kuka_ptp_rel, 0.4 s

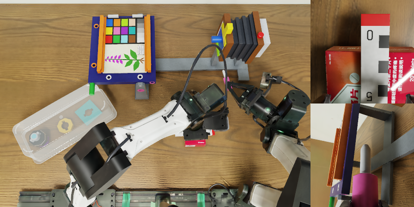R joints -18 81 22 36 -62 52, 331 -205 159, 69 70 -18, 8 -32 -94, 16. L joints -56 111 83 -46 9 32, 221 -109 77, 3 -29 -96, -100 -3 -2, 46. Camera 22 31 890, 33 -1 -94, 0 -100 1

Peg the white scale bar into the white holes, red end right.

R: PTP_REL {A1 0.00, A2 -0.06, A3 0.00, A4 0.00, A5 0.02, A6 0.00}
R: GRIP(0.8)
L: PTP_REL {A1 -0.31, A2 1.45, A3 -0.30, A4 1.60, A5 -0.20, A6 -0.29}
L: GRIP(46.4)
